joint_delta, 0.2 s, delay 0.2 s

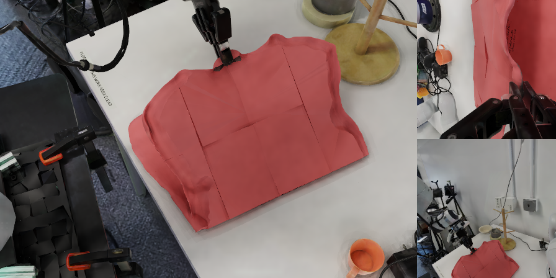R joints 34 28 0 -118 -46 116 56, 491 151 142, 13 -70 -70, -12 69 -71, 9. Camera 267 -405 889, 16 47 -87, 94 -33 0

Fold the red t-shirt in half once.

R531594502579500458534535
